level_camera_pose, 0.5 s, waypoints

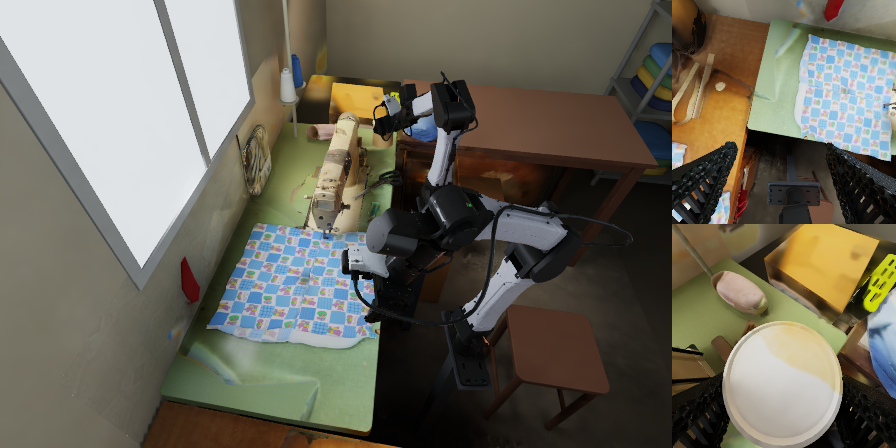R 188 848 1314, -42 68 60, 84 5 53, 83. L 65 636 407, -48 88 -1, -1 1 100, 94. Camera 964, 0 73 68, 100 0 0
R547712579458568560584505553083 L516659352452588499499501600094

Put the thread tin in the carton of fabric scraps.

R547717584455559566583501556042
